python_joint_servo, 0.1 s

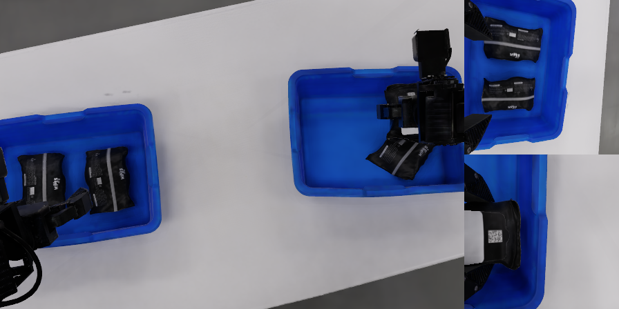R joints -34 -35 28 -72 -81 57 -47, 524 -338 43, 34 -16 -93, -19 -98 9, 69. L joints -17 53 -12 -105 99 65 40, 467 298 158, 47 -16 -87, -6 -99 14, 91. Camera 219 66 1060, 27 -6 -96, -22 -98 0
right.servo_j([-0.585, -0.614, 0.492, -1.260, -1.422, 0.988, -0.813])
right.gripper.move(0.069)
left.servo_j([-0.300, 0.917, -0.206, -1.832, 1.727, 1.141, 0.702])
left.gripper.move(0.091)

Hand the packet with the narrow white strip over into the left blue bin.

right.servo_j([-0.567, -0.684, 0.417, -1.326, -1.509, 1.033, -0.790])
right.gripper.move(0.062)
left.servo_j([-0.275, 0.902, -0.182, -1.824, 1.762, 1.122, 0.669])
left.gripper.move(0.092)
